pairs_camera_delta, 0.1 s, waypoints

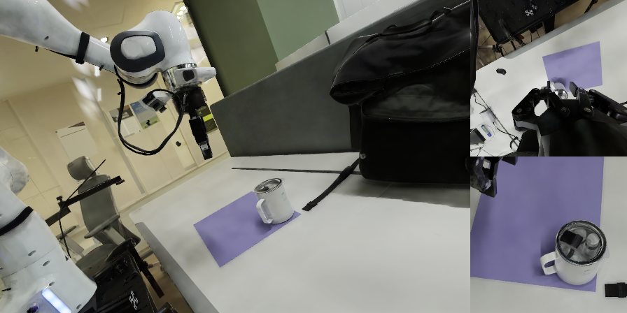R -71 -7 620, 31 94 14, -10 -12 99, 53. Camera 352, -39 -90 -20

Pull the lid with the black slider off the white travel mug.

position x=+95 y=+15 z=+34 rotation rx=+4.5 ry=+7.1 rz=-1.0 grip=-16
